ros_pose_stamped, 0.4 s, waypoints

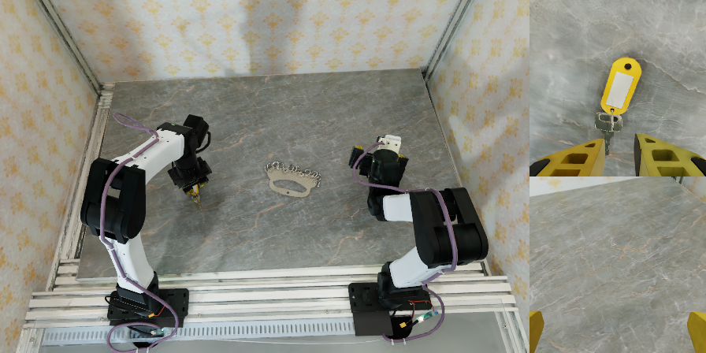R 383 -324 83, 88 -21 -42, -25 -97 -5, 93. L 313 202 47, -1 3 -100, 51 -86 -3, 18. Camera -170 -3 975, 48 0 -88, -3 -100 -2
right_pose: {position: {x: 0.3825, y: -0.3239, z: 0.0828}, orientation: {x: 0.835, y: -0.120, z: 0.536, w: 0.048}}
right_gripper: {position: 0.0930}
left_pose: {position: {x: 0.3133, y: 0.2017, z: 0.0470}, orientation: {x: -0.965, y: -0.263, z: 0.002, w: 0.015}}
left_gripper: {position: 0.0178}

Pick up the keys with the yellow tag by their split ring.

right_pose: {position: {x: 0.3825, y: -0.3239, z: 0.0828}, orientation: {x: 0.834, y: -0.120, z: 0.536, w: 0.048}}
left_pose: {position: {x: 0.3168, y: 0.2059, z: 0.0383}, orientation: {x: -0.965, y: -0.258, z: 0.049, w: 0.015}}
left_gripper: {position: 0.0184}
